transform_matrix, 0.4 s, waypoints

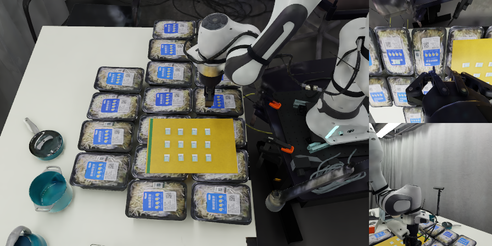R 428 -29 120, -2 0 -100, 0 100 0, 40. Camera 485 667 1036, 2 -54 -84, -100 -4 0
matrix: -1.000 0.003 -0.016 0.428 0.003 1.000 0.003 -0.029 0.016 0.003 -1.000 0.120; gripper: 0.040

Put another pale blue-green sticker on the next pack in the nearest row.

matrix: -1.000 -0.006 0.003 0.429 -0.006 1.000 -0.006 0.065 -0.003 -0.006 -1.000 0.105; gripper: 0.041
